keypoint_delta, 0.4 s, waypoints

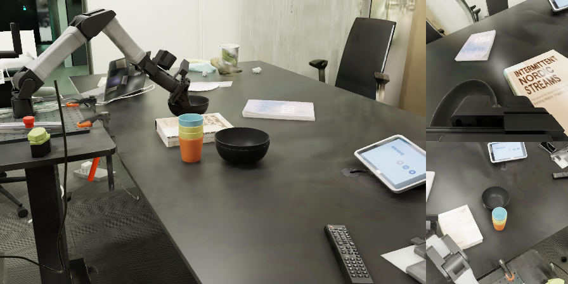R -96 497 1660, 80 59 12, -1 22 -98, 3. Camera 556, 0 36 93, 100 0 0

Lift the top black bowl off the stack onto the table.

R502503507504494499505493509
